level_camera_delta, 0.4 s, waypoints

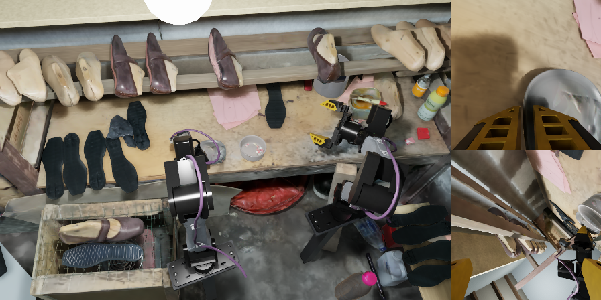R 301 929 676, -81 20 55, -25 74 -63, 92. L -106 1072 633, 6 68 73, 90 -35 26, 7. Camera 1104, 0 86 52, 100 0 0

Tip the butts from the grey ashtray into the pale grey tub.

R500500500500500500501 L503510504504502494493
